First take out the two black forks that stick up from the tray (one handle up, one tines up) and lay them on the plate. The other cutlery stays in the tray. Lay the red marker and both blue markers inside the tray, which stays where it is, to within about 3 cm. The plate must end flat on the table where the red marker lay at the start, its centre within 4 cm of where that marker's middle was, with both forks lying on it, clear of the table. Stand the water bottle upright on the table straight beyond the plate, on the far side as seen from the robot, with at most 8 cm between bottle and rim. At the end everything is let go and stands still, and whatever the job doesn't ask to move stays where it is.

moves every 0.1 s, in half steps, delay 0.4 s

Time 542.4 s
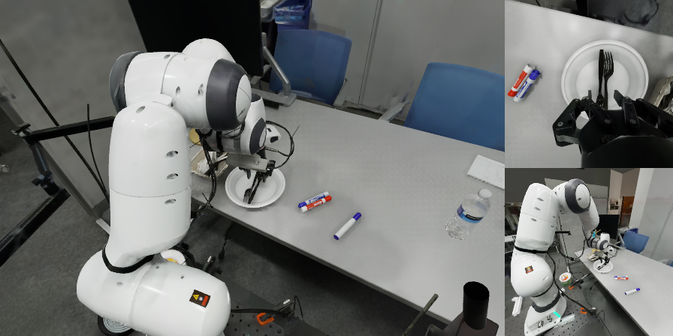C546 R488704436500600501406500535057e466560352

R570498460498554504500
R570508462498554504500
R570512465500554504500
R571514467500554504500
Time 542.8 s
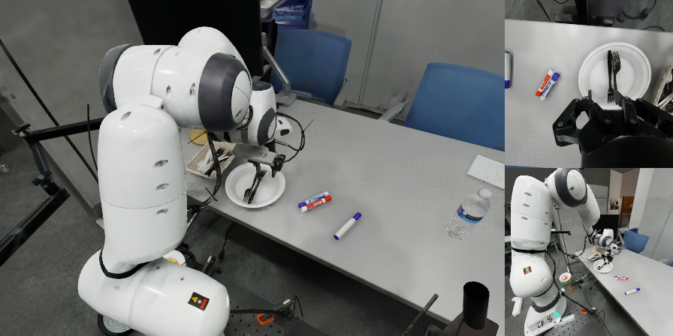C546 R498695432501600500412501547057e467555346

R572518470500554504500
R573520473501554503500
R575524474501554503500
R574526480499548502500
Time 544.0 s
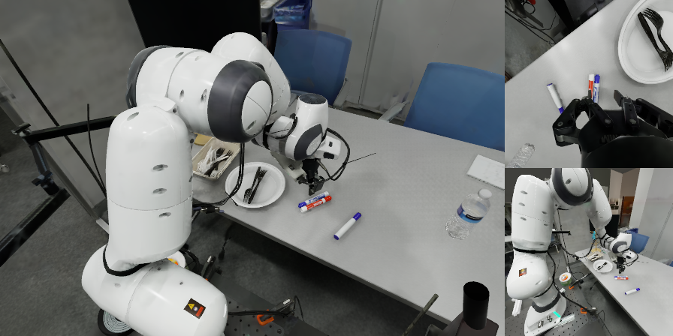C546 R530697414500600499453501589057e475556343

R528518512
R528518510
R528518512
R522518514
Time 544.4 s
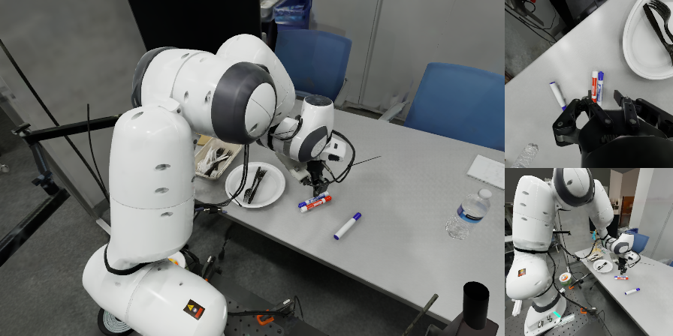C546 R533698413500600499455501590057e477556343

R517518515
R512516515
R510516516
R510514514
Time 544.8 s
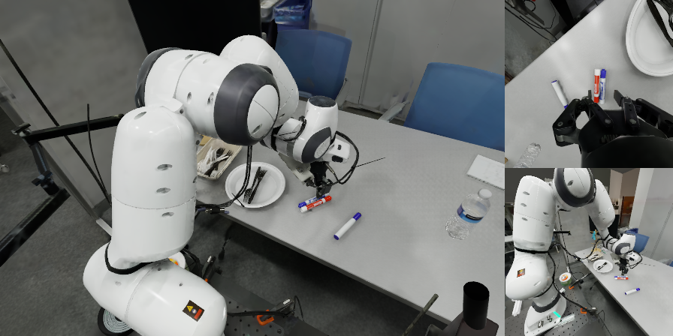C546 R536698412501600499457501590057e478557343

R508510511
R503506506
hold
R496498500
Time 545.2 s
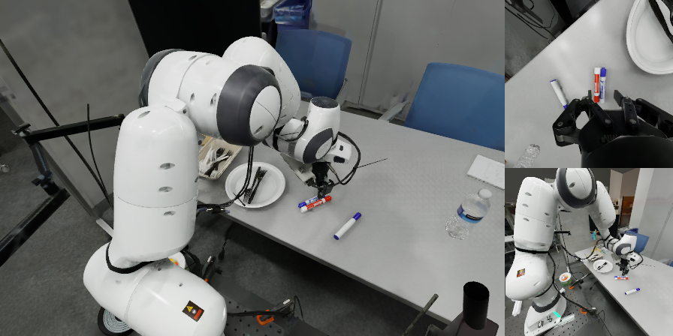C546 R537699413500600500457500590057e478558344

R496496500
R496496498
R497496496
R500496496
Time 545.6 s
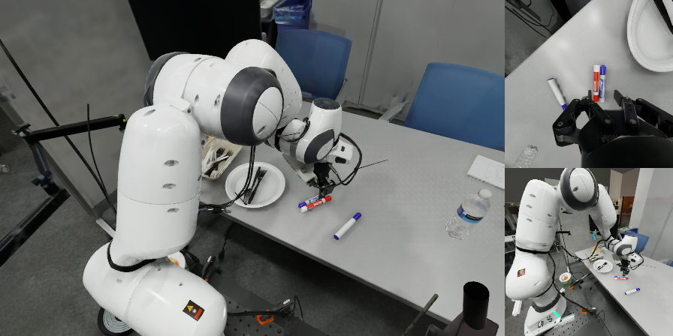C546 R538701414500600500457500590057e479560346

R497496496
R497496496
R496496498
R496496498
R496496498
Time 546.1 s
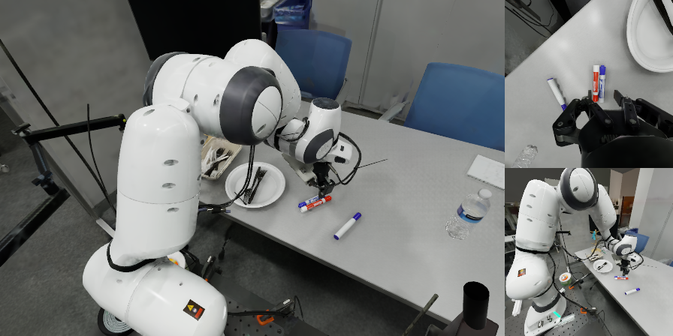C546 R538701414500600500457500590057e479560346

R496496498
R496496498
R496496498
R497498496
R496498495
R496500495
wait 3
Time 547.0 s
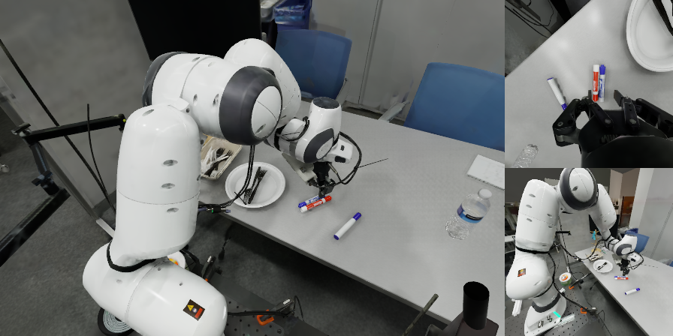C546 R538700415500600500457500590057e479559346

hold
hold
R501516503
R502534501
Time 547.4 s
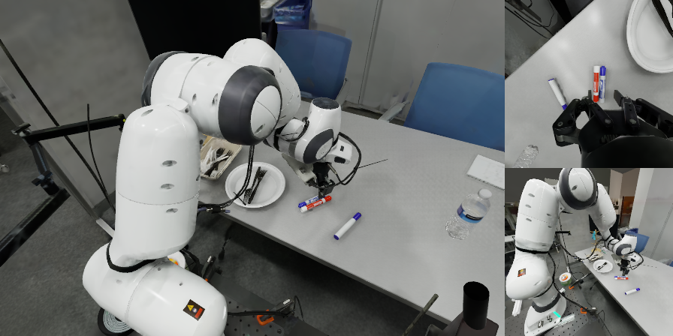C546 R538700414500600500457500590057e479559346

R503552504
R506564505500498500500
R509568509
R511566510
R513558514
R517548515
R519542516
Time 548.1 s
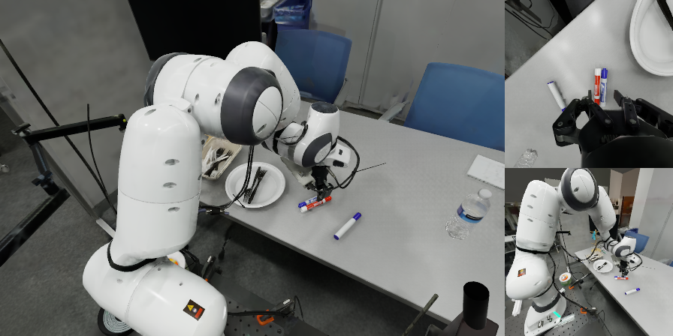C546 R536704413499600499457501590057e479560347

R519536516
R519536516
R516536517
R516538517
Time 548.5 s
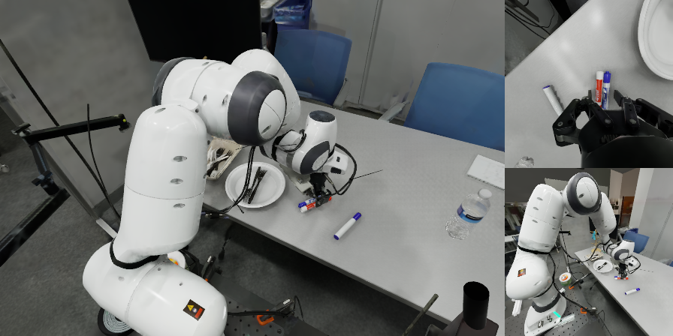C546 R536710412500600498457501590057e480564350

R516532517
R517528515
R517524515
R517520515
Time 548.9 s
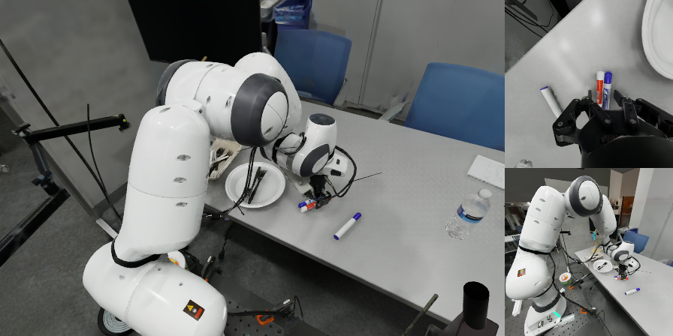C546 R536713412500600498457501590057e481565351

R517520515
R515520515
R513518514
R509514509
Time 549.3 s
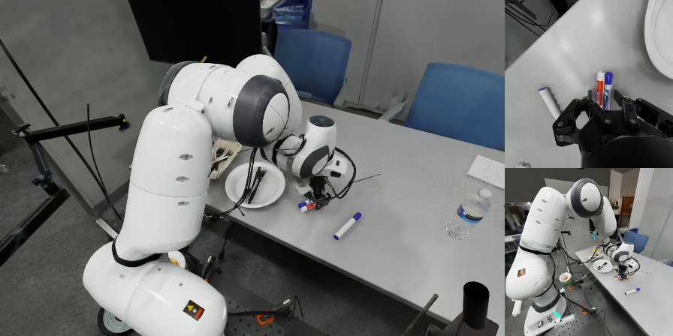C546 R536714412500600498457501590057e482566351

R505508507
R501502503
hold
R498496499
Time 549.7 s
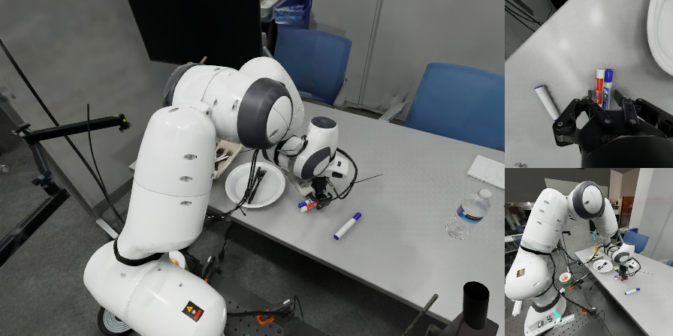C546 R538716413500600499457500590057e483568352

R499494497
R497496496
R497496496
R497496496
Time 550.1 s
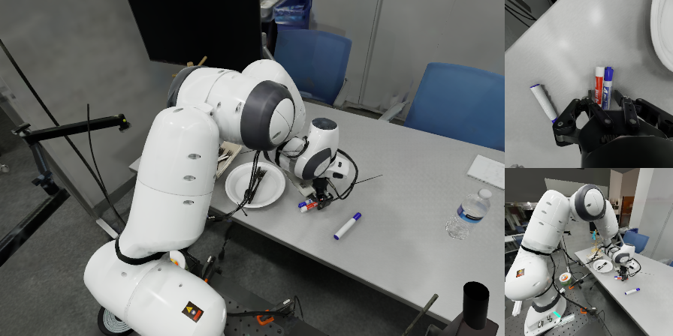C546 R538717414500600500456500590057e484569353

R497496496
R497496496
R497496496
R497496496
R497496496
R497496496
R497496496
R497496496
R497496496
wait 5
R500502500500500500460
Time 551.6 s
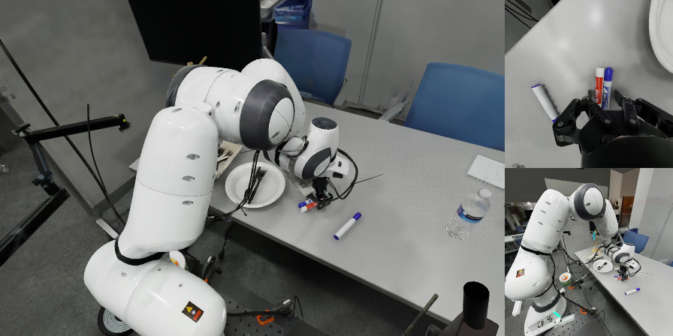C546 R538717414500600500456500590057e484568352

R502502501500500500460
R502502501500500500460
R502502501500500500460
R502502501500500500464
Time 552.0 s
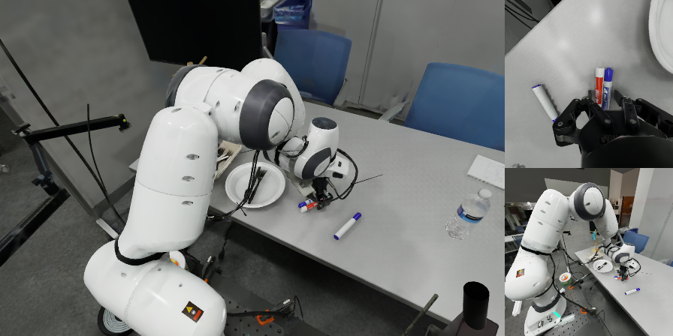C546 R538716414499600500456500590055e484568352

R502502501500500500465
R502502501500500500465
hold
hold
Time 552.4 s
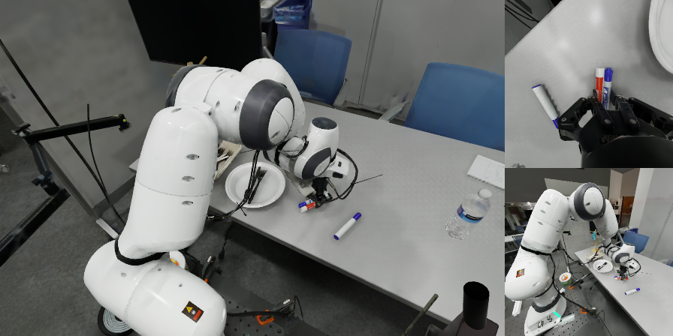C546 R538716414499600500456500590035e484568352

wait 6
R502488501
R502472501
R499448502
R496426503
R487408502
R478398502
R468406501
R462418500
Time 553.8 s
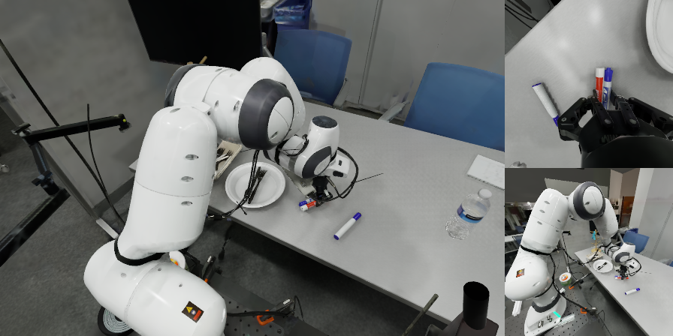C546 R538714415500600501457499590035e483567351

R468446492
R478470486495502497490
R487486482493504496490
R494492481493504496490
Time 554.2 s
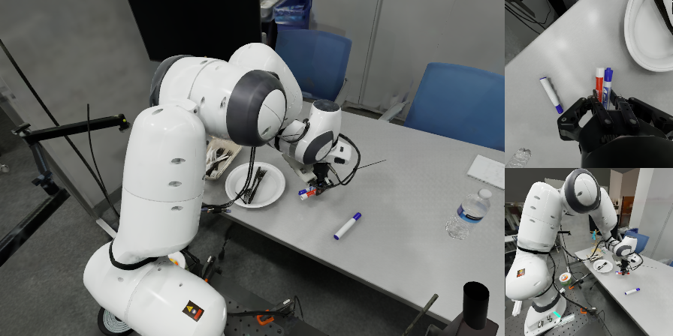C546 R537702418499600502456497590035e480561347

R495492484493504496490
R496492487493504496490
R497490489495504497490
R497490494
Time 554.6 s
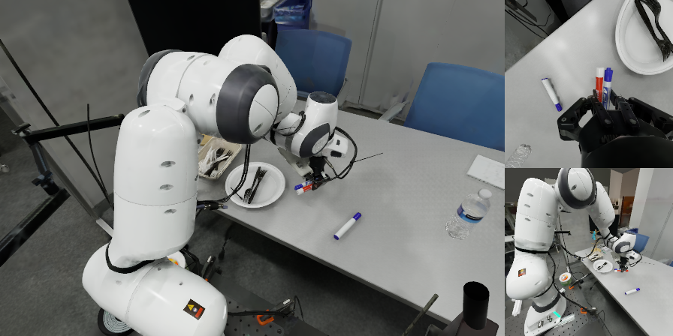C546 R534698419498600502455497589035e477558345

R498492495
R499496497
hold
hold
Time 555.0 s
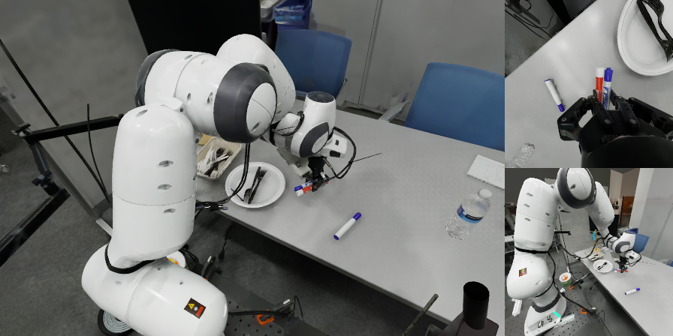C546 R534697417499600500456500590035e477558345

hold
hold
hold
hold
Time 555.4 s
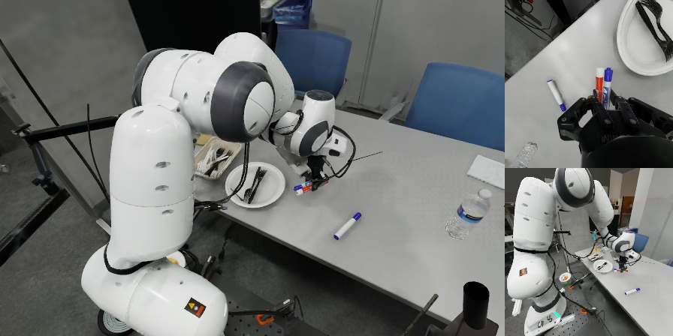C546 R534696417500600499457500590035e476557345

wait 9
R486502510
R469500520
R448500534500494500490
R430498543500492500490
R421496547500488500490
R419494548500484500490
R422492545500482500490
R423490543500482500490
R425488544500482500490
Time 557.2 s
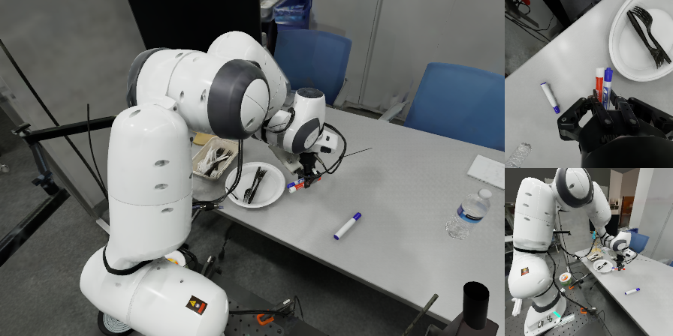C546 R526696421500600499453500588035e474557346

R424486546500480500490
R424486546500480500490
R424486546500480500490
R424488546500482500490
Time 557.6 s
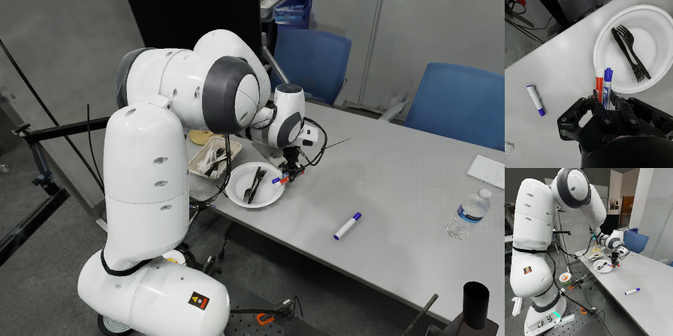C546 R514696428500600499445500583035e470557348

R424488546500482500490
R425490549500480500490
R425492549499480502490
R427494550497480501490
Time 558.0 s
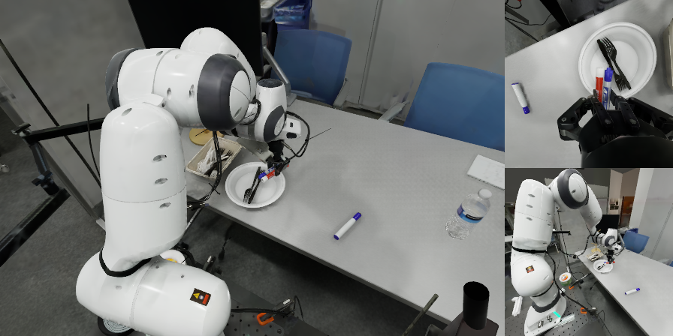C546 R502695435500600500436500577035e466557349

R426498552497480501490
R427500554498480499490
R427502554500480500490
R426502556500480500490
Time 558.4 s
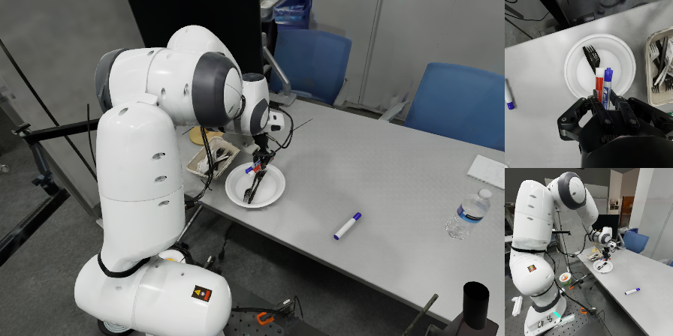C546 R489693442500600500428500569035e463557350

R427502554497480501490
R426502556497480501490
R426502556497482501490
R425506558500486500490
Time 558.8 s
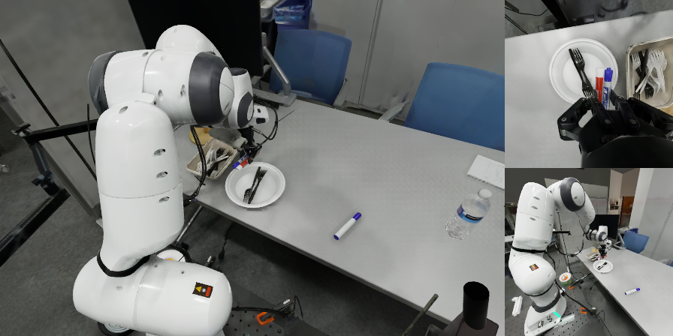C546 R477692449500600500421500561035e459559353

R425510558500490500490
R428524555
R431536554
R445554546
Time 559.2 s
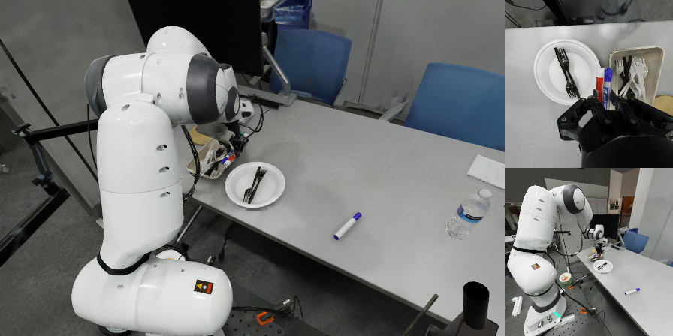C546 R465691456500600500415500553035e456562356

R460564538
R473562531
R486556527
R492546525
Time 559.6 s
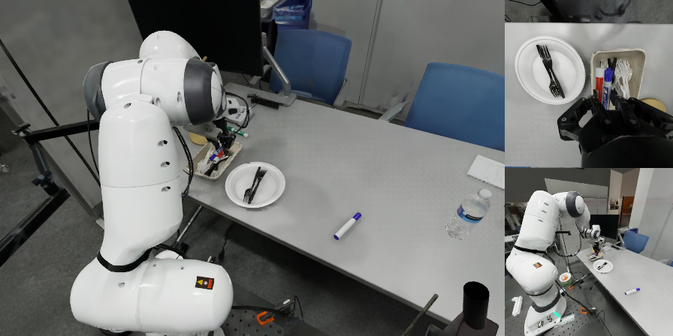C546 R454693462500600500413500550035e453566360

R495538522
R496532521
R495526518
R495526518
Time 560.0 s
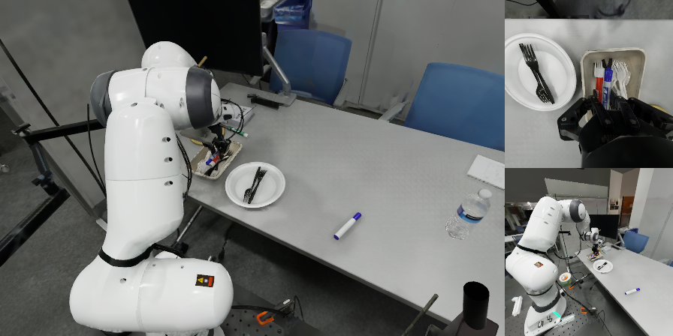C546 R449702464500600498413501550035e451572365

R494524515
R494526515
R495524513
R497518514
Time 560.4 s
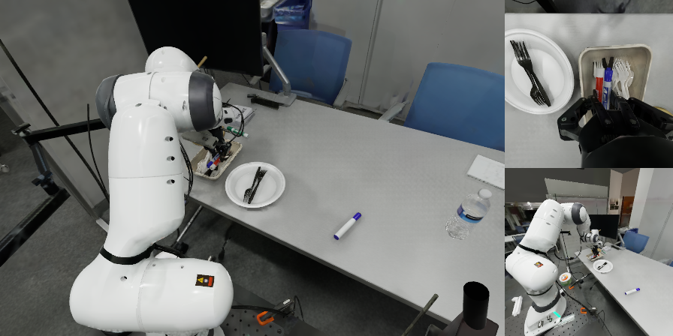C546 R449706465500600498413501550035e451575367

R497512514
R497508514
R497506514
R498506512
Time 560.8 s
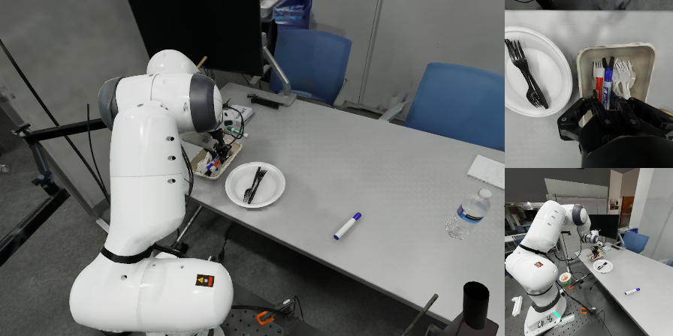C546 R449708465500600498413501550035e451576368

R497508510
R498506508
R498504504
hold
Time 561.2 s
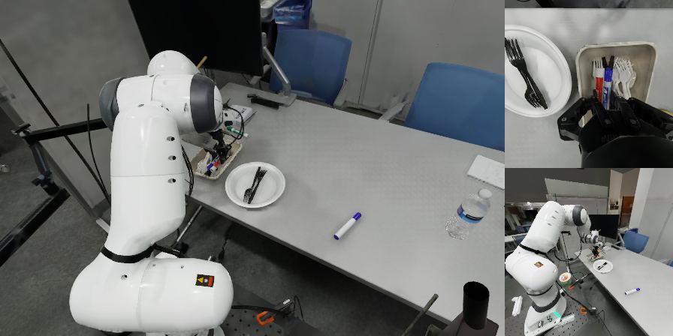C546 R449709466500600499413501550035e451577368

hold
hold
hold
R501498498500500500514
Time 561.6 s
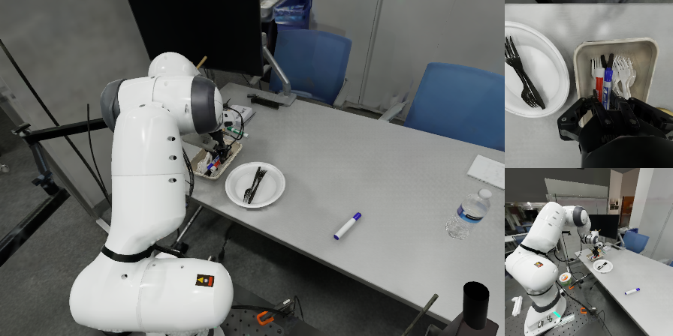C546 R449710467500600500414500550035e451578369

R501498498500500500511
R501498498500500500511
R501498498500500500505
hold
hold
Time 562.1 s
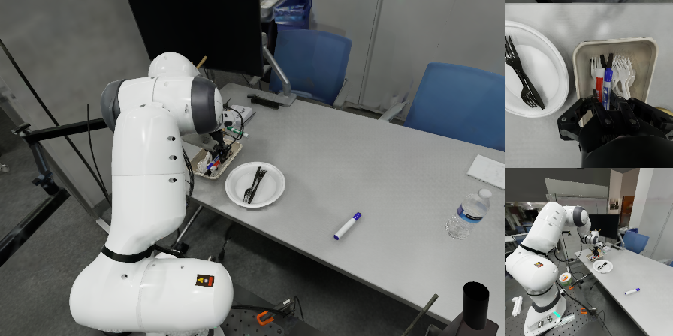C546 R449710467500600500414500550038e451578369

hold
hold
hold
hold
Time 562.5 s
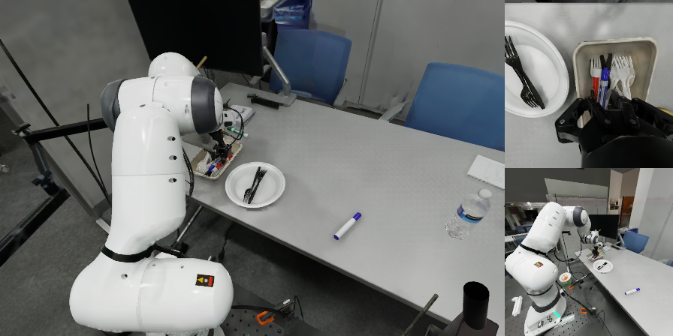C546 R449710467500600500414500550046e451578369

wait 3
R501480498
R502462496
R509438491
R517420480
R536420460
R552426444495498502500
R564446430493498501500
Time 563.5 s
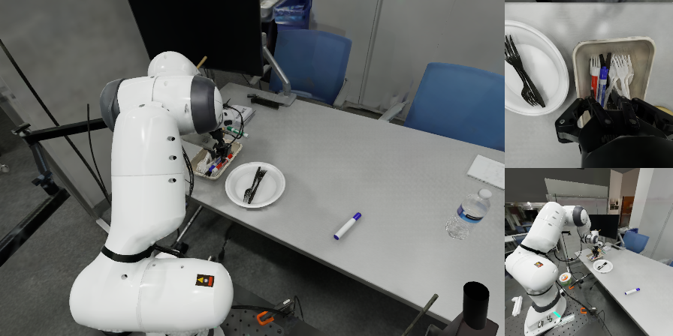C546 R449708468500600501414500550046e451577368

R572462423493496501500
R573480421495498502500
R573490421
R574496423496500503500
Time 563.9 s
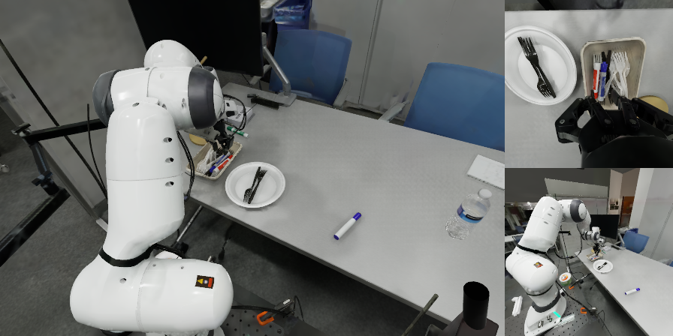C546 R454697467501600502415499552046e453570364

R572498427
R573498430501502503500
R572498431501502503500
R571496433501504503500
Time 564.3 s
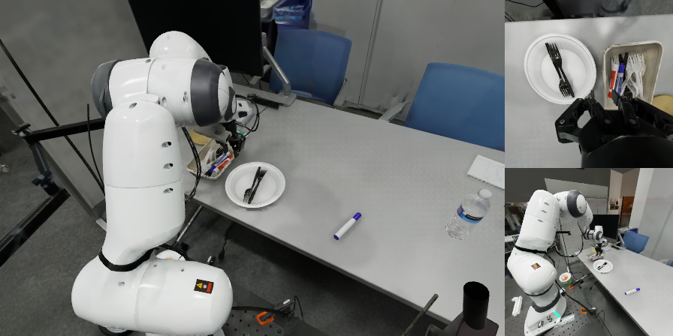C546 R465694458501600500416501554046e457564358

R570496435501504503500
R570496435503504504500
R569496437502504505500
R569496437502504505500
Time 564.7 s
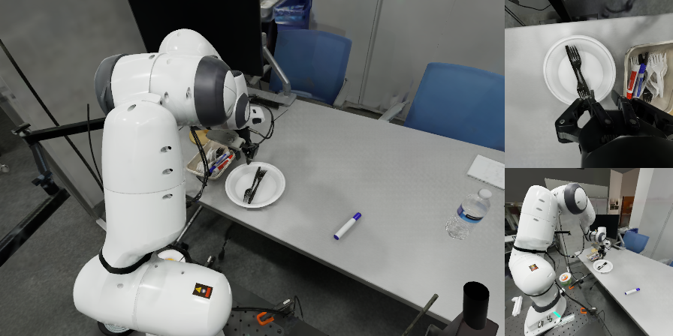C546 R477696449501600499418502556046e461561354

R569494437502504505500
R568494439502504505500
R568496439503504504500
R567496440504506505500
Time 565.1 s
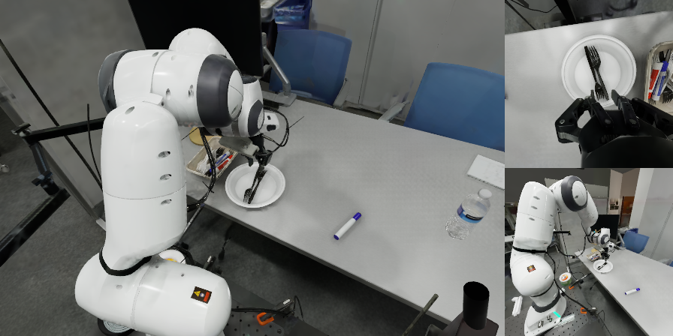C546 R489696441502600498420502560046e464558351

R567496440504506505500
R567496440503506506500
R569494441502504505500
R570494444503504504500
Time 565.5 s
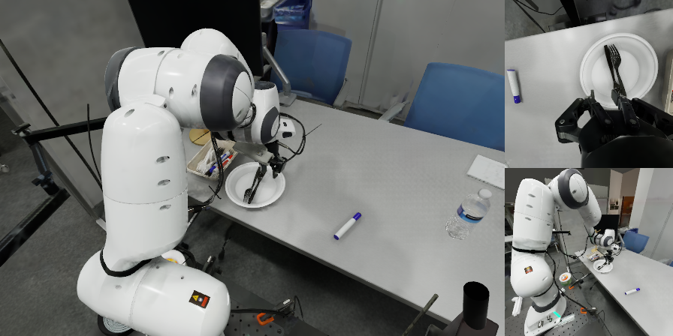C546 R501697432502600498422503563046e467557348

R570496444504504505500
R567496445504506505500
R568496443504506505500
R570496444504506505500
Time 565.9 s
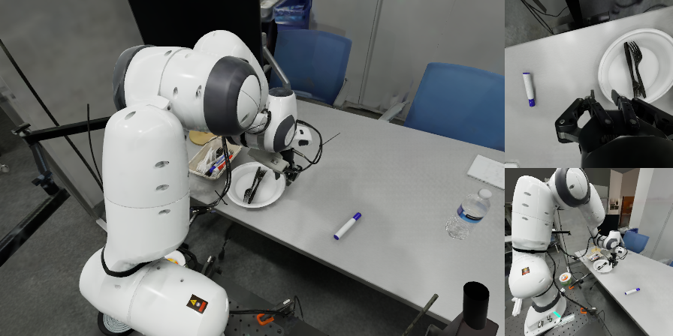C546 R512698424501600498425503567046e471556345

R569496446504504505500
R571496447504504502500
R571496447504504502500
R570498448504504502500
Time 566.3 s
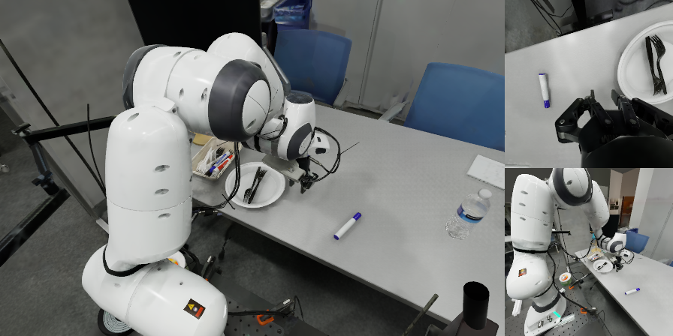C546 R524699415501600498429502570046e475555343

R570500448504504505500
R572502449504502505500
R573504450
R574504453
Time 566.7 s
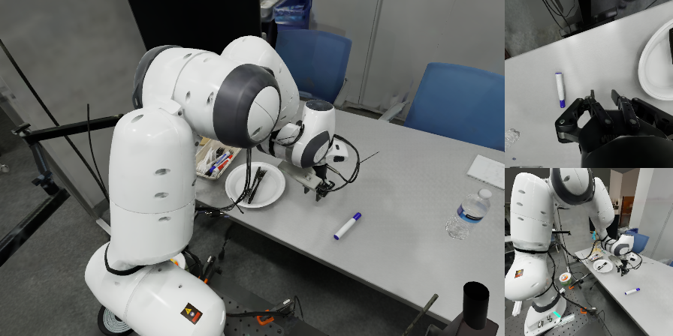C546 R535699407501600498432503573046e478555340

R570506462
R559508474
R549510483
R542510488
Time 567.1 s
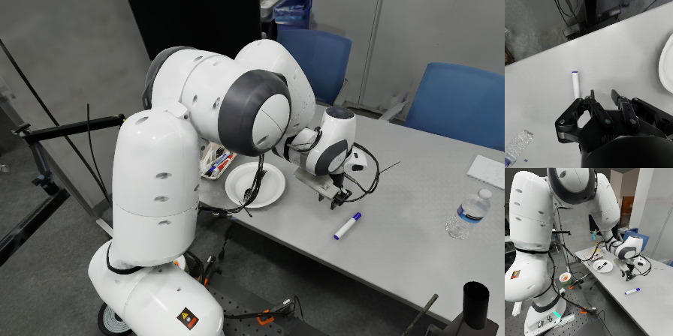C546 R546699398501600498434502575046e482555338

R536510492
R533510493
R530508495
R527508496
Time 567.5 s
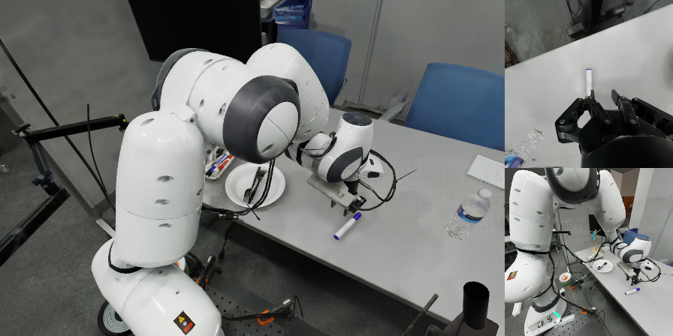C546 R553699392501600498434502575046e485556336

R526508498
R525508495
R525508495
R522508498
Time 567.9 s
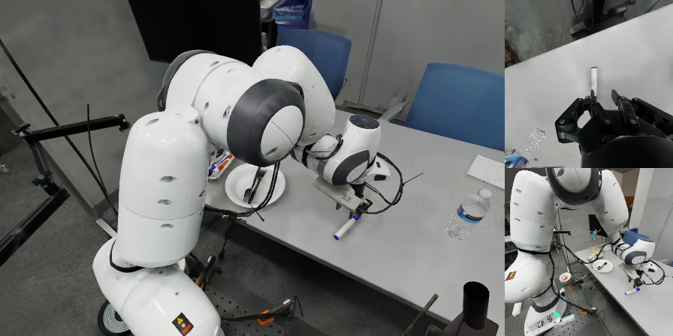C546 R557699390501600498434502575046e486556335

R517506502
R513506505
R511506506
R509506505
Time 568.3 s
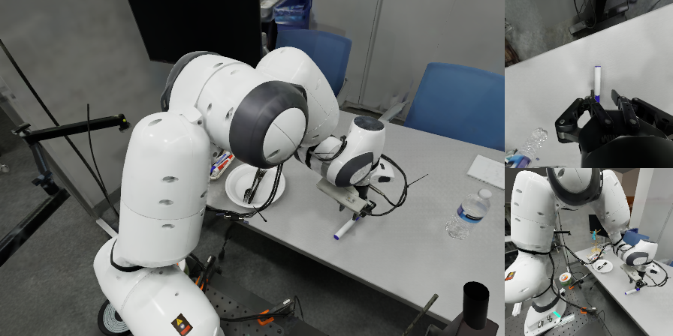C546 R559699388501600499434502575046e487557335

R509506505
R507506504
R505504503
R504502502
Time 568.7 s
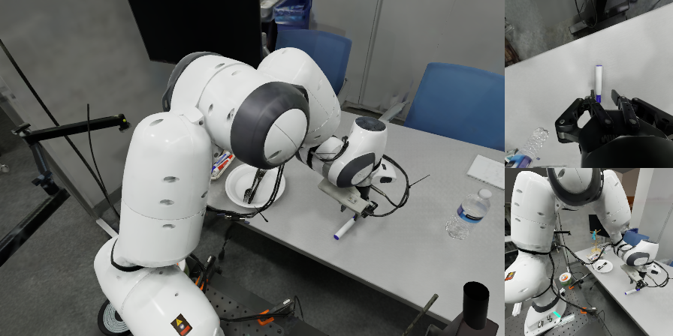C546 R560699388501600499434502575046e488557335

hold
hold
hold
hold
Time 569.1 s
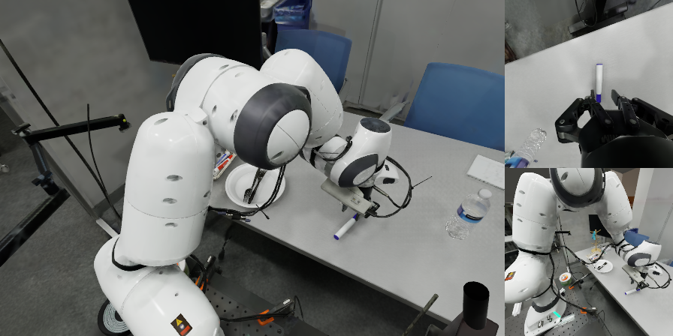C546 R561700389499600500433500574046e489558336

hold
hold
hold
hold
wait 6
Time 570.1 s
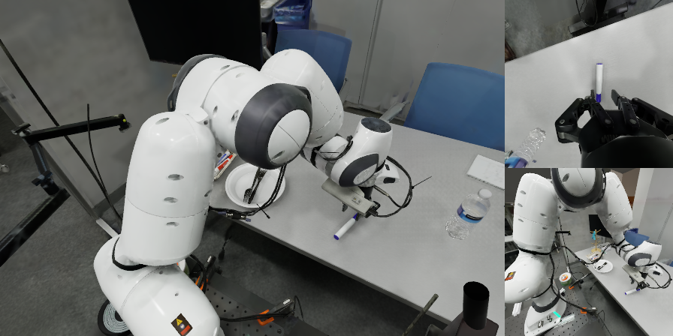C546 R561700389499600499432500574046e489559337

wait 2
R496516498
R498532499
R498550499
R503562504
R508564506502502496500
R509560509
R510552512
R510542514
R511536517
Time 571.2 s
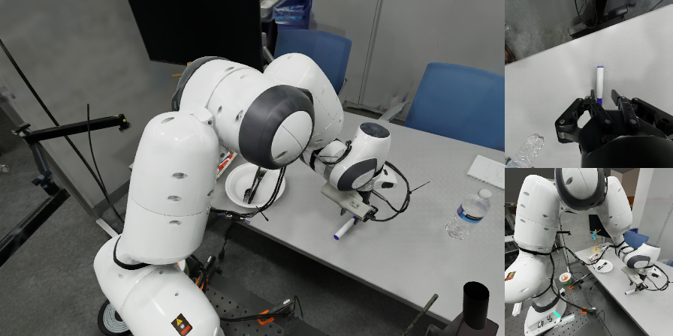C546 R560705387498600498433500574046e490560338

R512528520
R512528520
R512530520
R511532517
